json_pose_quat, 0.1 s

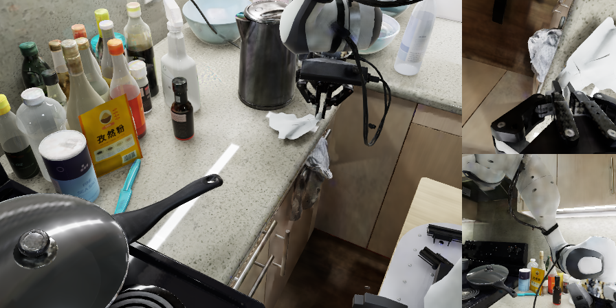R 397 -352 41, 0 0 -100, 95 32 0, 12. Camera 166 477 669, 37 -64 -68, -86 -50 0
{"arm": {"position": [0.397, -0.352, 0.041], "rotation": [0.002, -0.581, -0.814, 0.000], "gripper": 0.012}}

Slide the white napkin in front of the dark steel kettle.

{"arm": {"position": [0.396, -0.350, 0.028], "rotation": [0.003, -0.613, -0.790, 0.001], "gripper": 0.000}}
